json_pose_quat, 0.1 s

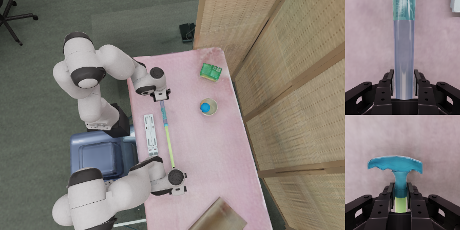R 386 -192 52, 0 0 -100, -100 -5 0, 18. L 359 324 54, 0 0 -100, -100 -5 0, 26. Camera 377 -199 1359, 3 29 -96, 99 -13 -1
{"right": {"position": [0.386, -0.192, 0.052], "rotation": [0.001, -0.725, 0.689, 0.001], "gripper": 0.018}, "left": {"position": [0.359, 0.324, 0.054], "rotation": [0.000, 0.725, -0.688, 0.003], "gripper": 0.026}}

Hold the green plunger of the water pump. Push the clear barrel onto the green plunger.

{"right": {"position": [0.385, -0.193, 0.066], "rotation": [0.001, -0.725, 0.689, 0.002], "gripper": 0.000}, "left": {"position": [0.358, 0.323, 0.068], "rotation": [0.001, 0.725, -0.689, 0.002], "gripper": 0.000}}
